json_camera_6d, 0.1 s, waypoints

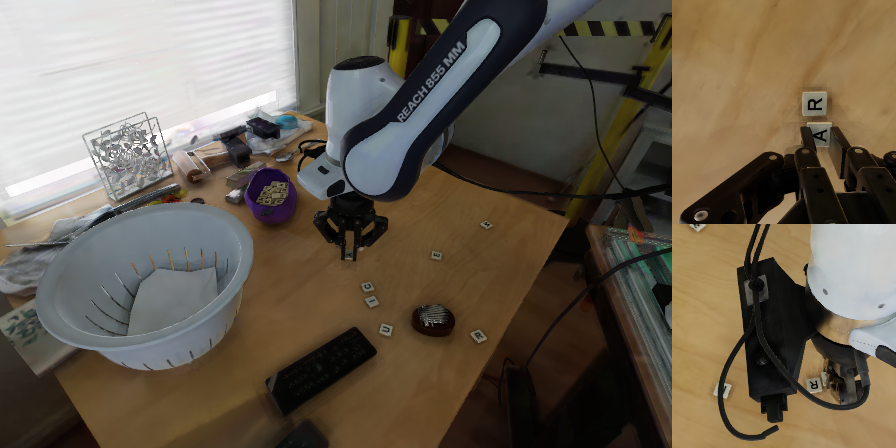R 25 55 702, -1 77 63, 99 9 -9, 17. Camera 516, 2 -77 -64
{"arm": {"position": [0.025, 0.055, 0.702], "rotation": [0.127, -0.627, 0.769, 0.992, 0.089, -0.090], "gripper": 0.017}}

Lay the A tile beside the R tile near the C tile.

{"arm": {"position": [0.024, 0.062, 0.708], "rotation": [0.113, -0.631, 0.768, 0.993, 0.084, -0.078], "gripper": 0.000}}
